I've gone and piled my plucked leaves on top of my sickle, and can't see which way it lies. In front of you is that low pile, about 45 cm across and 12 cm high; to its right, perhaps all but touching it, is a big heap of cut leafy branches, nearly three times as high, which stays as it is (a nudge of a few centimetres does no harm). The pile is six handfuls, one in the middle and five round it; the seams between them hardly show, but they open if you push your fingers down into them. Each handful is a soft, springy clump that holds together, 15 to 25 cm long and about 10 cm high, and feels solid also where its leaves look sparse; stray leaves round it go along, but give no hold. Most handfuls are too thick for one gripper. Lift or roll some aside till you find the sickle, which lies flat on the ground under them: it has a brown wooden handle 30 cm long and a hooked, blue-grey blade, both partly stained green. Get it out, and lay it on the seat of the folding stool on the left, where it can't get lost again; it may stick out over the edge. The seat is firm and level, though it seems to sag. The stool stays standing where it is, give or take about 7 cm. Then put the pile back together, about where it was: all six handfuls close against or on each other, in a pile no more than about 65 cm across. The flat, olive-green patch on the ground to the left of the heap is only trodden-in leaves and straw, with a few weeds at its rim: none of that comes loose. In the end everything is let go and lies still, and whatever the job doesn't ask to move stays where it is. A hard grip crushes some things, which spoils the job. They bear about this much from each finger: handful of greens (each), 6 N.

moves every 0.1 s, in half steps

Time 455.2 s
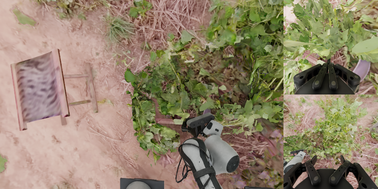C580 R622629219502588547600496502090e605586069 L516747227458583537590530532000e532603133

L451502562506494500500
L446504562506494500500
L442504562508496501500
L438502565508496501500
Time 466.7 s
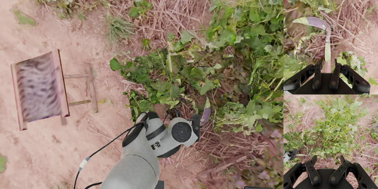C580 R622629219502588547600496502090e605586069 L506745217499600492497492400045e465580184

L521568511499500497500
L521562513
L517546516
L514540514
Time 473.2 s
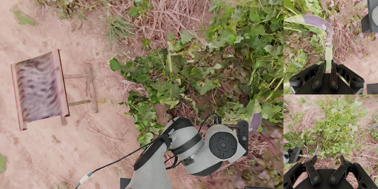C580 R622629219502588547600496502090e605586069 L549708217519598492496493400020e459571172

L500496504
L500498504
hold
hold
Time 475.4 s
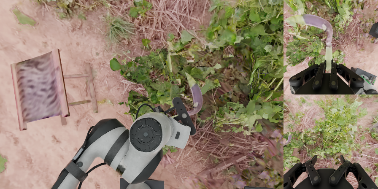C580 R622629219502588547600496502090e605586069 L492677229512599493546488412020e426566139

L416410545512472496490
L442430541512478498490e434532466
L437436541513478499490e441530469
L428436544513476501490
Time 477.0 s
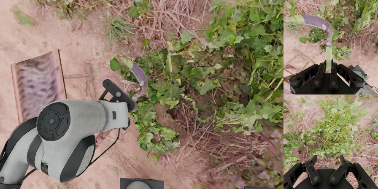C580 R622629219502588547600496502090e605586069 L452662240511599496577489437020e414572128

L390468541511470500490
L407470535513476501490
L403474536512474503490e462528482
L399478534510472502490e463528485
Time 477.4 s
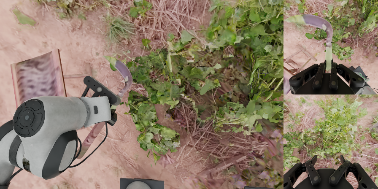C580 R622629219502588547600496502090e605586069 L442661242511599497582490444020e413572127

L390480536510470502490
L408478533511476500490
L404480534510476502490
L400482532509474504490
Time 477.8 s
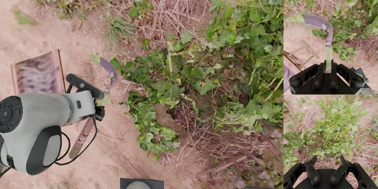C580 R622629219502588547600496502090e605586069 L431661244511599498588489453020e412573127

L386484535509470504490
L403484531507476503490e470522499
L398486531507474505490e473522502
L397488535506474507490
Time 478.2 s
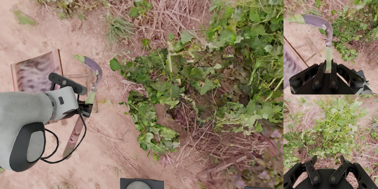C580 R622629219502588547600496502090e605586069 L419661246512599500592489463020e411574128

L387490538506470507490
L406490533506476507490
L401492530506476507490
L395492530503474508490
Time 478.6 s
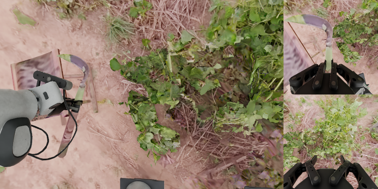C580 R622629219502588547600496502090e605586069 L409662249512599501595489472020e409575129

L380494533503470508490
L397494529503474508490
L393494527502474510490
L390496524502472512490
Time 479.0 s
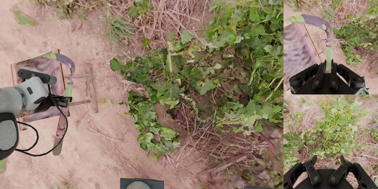C580 R622629219502588547600496502090e605586069 L397662252512599503598488482020e407577132

L379498526500470511490
L396498520500476511490
L393500518500474511490
L395500519498474510490
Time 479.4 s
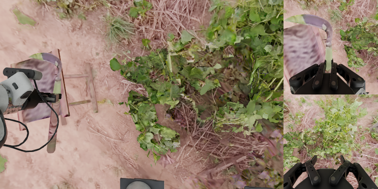C580 R622629219502588547600496502090e605586069 L386662254511599504599489492020e406578136

L394504516499474508490
L399506514499476508490
L419506512500480506490e485516520
L431510510500482506490e484518517
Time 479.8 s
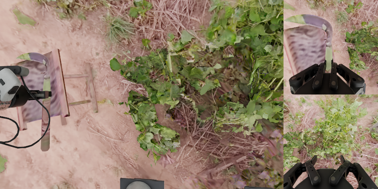C580 R622629219502588547600496502090e605586069 L375661257509599505600491500020e405579139

L439512507500484506490
L441512506498484504490
L445512503498486504490
L445514503498486504490
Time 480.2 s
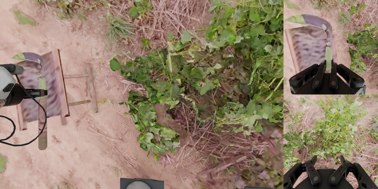C580 R622629219502588547600496502090e605586069 L372661257508600504600492503020e405580141

L449516503498486504490
L449518503498486504490
L449518503499486502490
L454520502499488502490
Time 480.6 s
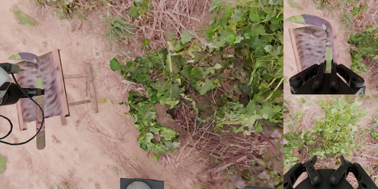C580 R622629219502588547600496502090e605586069 L369661258507600504600492506020e405580142

L461520501499490502490
L465522501499492502490
L470522500499492502490
L470522500499492502490
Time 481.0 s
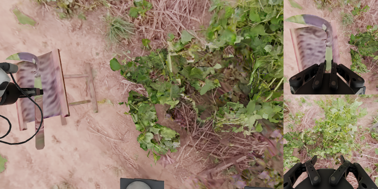C580 R622629219502588547600496502090e605586069 L368660258507600504599493507020e405581143

L468522500499492502490
L471522501500494500490
L481516503
L491510505
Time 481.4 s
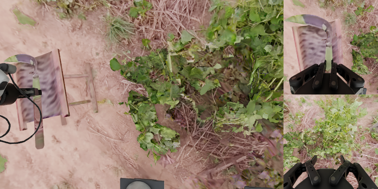C580 R622629219502588547600496502090e605586069 L364663257507600504599493510020e402583143

L498502504
L501496503
L503492499
L503492497
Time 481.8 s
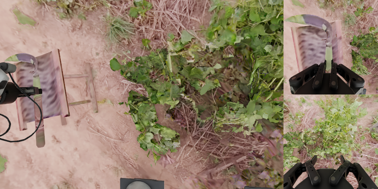C580 R622629219502588547600496502090e605586069 L364664259508600505599492510020e401585143

L502494494
L500496494
L499496493
L497498492
L497498492
L497498492
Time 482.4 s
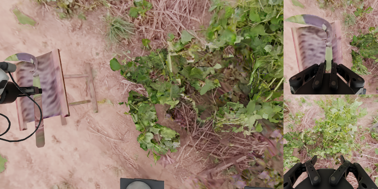C580 R622629219502588547600496502090e605586069 L365663259507600505599492510020e401584143

L499500493
L499500493
L500504494
L502504496
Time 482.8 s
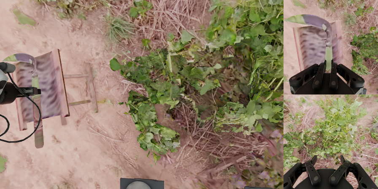C580 R622629219502588547600496502090e605586069 L364663258506600504599493510020e402584143

L503506497
L504504500
hold
hold
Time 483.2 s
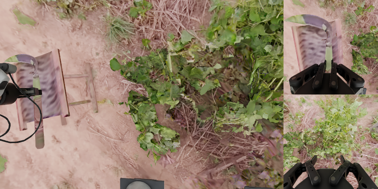C580 R622629219502588547600496502090e605586069 L364663257506600504599493510020e402584143

hold
hold
hold
hold
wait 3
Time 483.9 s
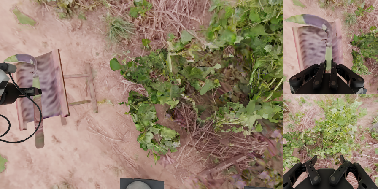C580 R622629219502588547600496502090e605586069 L364663258506600504599493510020e402584143

hold
L498518499
L496534500
L494548500
L493552501
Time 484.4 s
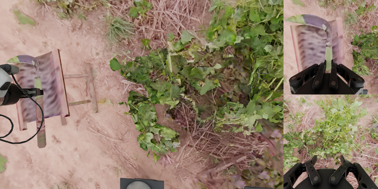C580 R622629219502588547600496502090e605586069 L364667257506600504599493511020e401584143

L494546504
L495540507
L495534511
L496530514
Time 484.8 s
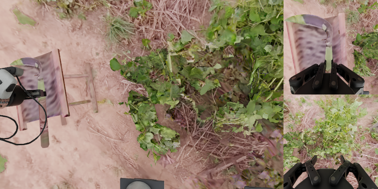C580 R622629219502588547600496502090e605586069 L363672256506600504599493511020e401584143

L496528514e488514508
L498528516e487516510
L499530517
L502530516
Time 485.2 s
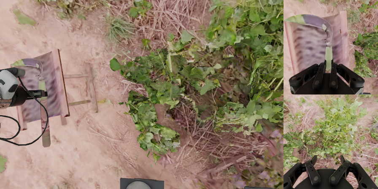C580 R622629219502588547600496502090e605586069 L363675256506600504599493512020e401584143

L502524516
L502518516
L502514516
L500512515
L500512515
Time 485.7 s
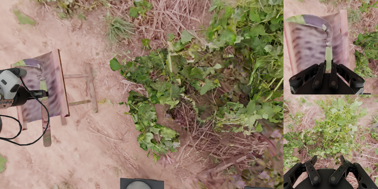C580 R622629219502588547600496502090e605586069 L363676256506600504599494511020e401585143

L500512515
L500512515
L501510513
L501508513
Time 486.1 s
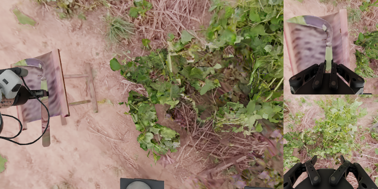C580 R622629219502588547600496502090e605586069 L363676256505600503599495510020e401585143

L501510513
L501510513
L501508513
L501510513
L501510513
L501508513
L501508513
L501510513
L501510513503500497530
L501510513503500497530
L501510513503500497530
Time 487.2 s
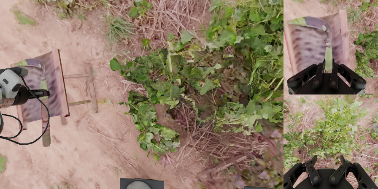C580 R622629219502588547600496502090e605586069 L363676257505600504599495510035e400585143

L500508511502498496522
L498504504501498498509
L496500500
hold
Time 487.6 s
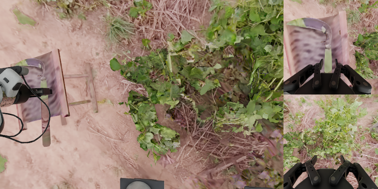C580 R622629219502588547600496502090e605586069 L363677258506600505599493510050e399586144

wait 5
L499472497
L499444497
L504410500
L514384497
L539390505496498498500
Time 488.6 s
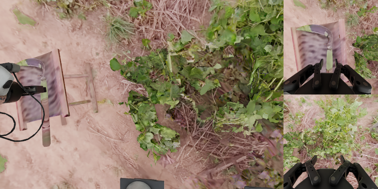C580 R622629219502588547600496502090e605586069 L362668260505600507599494511050e400586144

L560408512496494498500e558448517
L583442519494492500500e564448524
L594466524493490501500
L600482526491488505500
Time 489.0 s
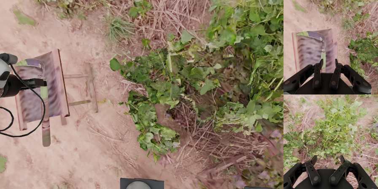C580 R622629219502588547600496502090e605586069 L371660266505600507599494514050e404583147

L575488512492490503500
L573494511492490503500
L573496513495490502500
L583498519495488502500
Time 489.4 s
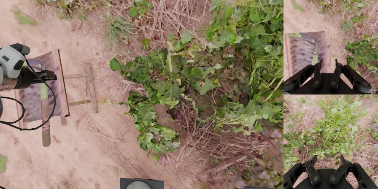C580 R622629219502588547600496502090e605586069 L381660272504600506598495519050e407582152

L573496513497490503500e555462519
L576494514496490505500e561460521
L578494515496490505500
L583492519495488507500
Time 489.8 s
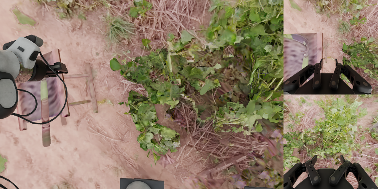C580 R622629219502588547600496502090e605586069 L392662278503600505597495523050e410581157

L569490511496490505500
L570494514496490505500
L568498518496488505500
L574502524498486506500e554478531
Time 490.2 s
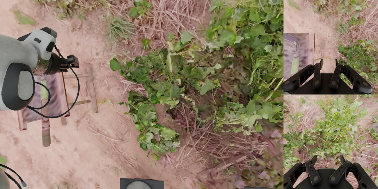C580 R622629219502588547600496502090e605586069 L403664283502600504596497528050e413581162

L560496518498490506500e551478523
L560500523498490506495
L559502525498488504495
L565508531498486504495
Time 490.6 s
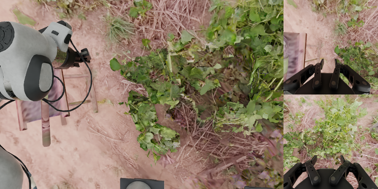C580 R622629219502588547600496502090e605586069 L413668288500600504594499533045e417582167

L551504523498490504500
L549516527499490502500
L547528533499490502500
L550542540500490500500e525520545
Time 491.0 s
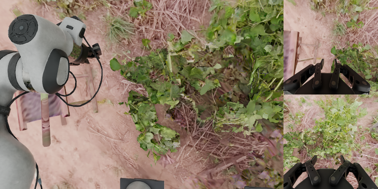C580 R622629219502588547600496502090e605586069 L421672293498600503593501538045e420583172

L542534535500492500500e521518539
L541542537500492500500
L539544538500492500500
L537552541500490500500
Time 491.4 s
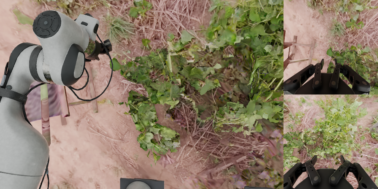C580 R622629219502588547600496502090e605586069 L428681298498600502591501541045e422587179

L529540534500492500500
L531544535501492498500
L530548536503492499500
L533554542502492501500e527532544
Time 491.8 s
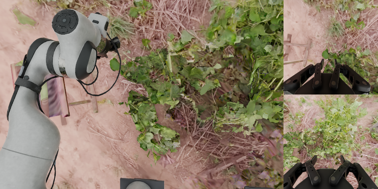C580 R622629219502588547600496502090e605586069 L434691302499600502589500545045e423593185

L525540534502494501500e527524535
L529542536502492501500
L532542537500490500500
L535548541500490500500
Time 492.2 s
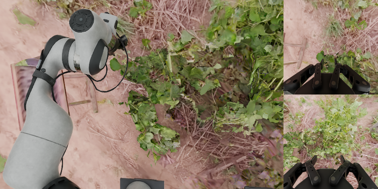C580 R622629219502588547600496502090e605586069 L439701307498600502588501548045e426599191

L525536534502492501500
L527542539502492501500
L525542539503492499500
L523538540502492501500
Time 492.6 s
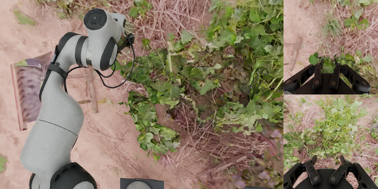C580 R622629219502588547600496502090e605586069 L444710311498600502586501551045e429606196

L521534537502492501500e533536531
L514518530502494501500e530522521
L511510526502494501500
L510500522503494499500
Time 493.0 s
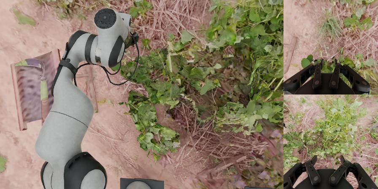C580 R622629219502588547600496502090e605586069 L447717314496600502585502553045e433611200

L511496520502494496500
L510496517502494496500
L508496516502496496500
L509496515
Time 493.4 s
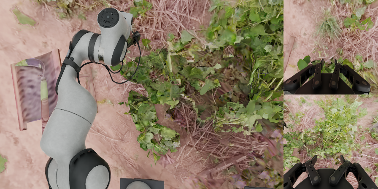C580 R622629219502588547600496502090e605586069 L448720316496600502584502554045e435614202

L511496515
L511494515502496496500
L507490514
L504486512
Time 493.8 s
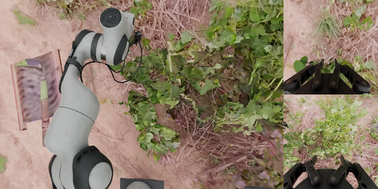C580 R622629219502588547600496502090e605586069 L449722317497600502584502554045e435616203

L501482509
L501478509
L500478506
L501478507
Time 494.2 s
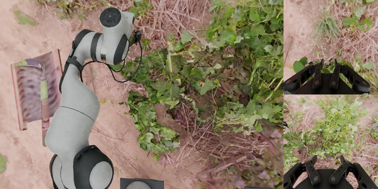C580 R622629219502588547600496502090e605586069 L449722318497600503584501555045e436617203

L503480503
L504484500
L502488496
L499492493
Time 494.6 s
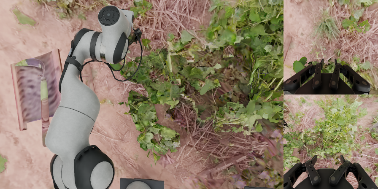C580 R622629219502588547600496502090e605586069 L450720319498600503583500556045e436616203

L497492492
L499494493
L499498491
L499500491
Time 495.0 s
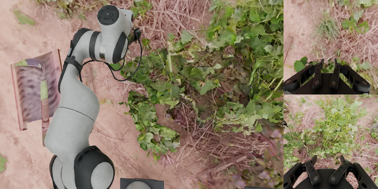C580 R622629219502588547600496502090e605586069 L449719319498600503583500556045e436616203

L499502491
L501502492
L500500494
L500500496
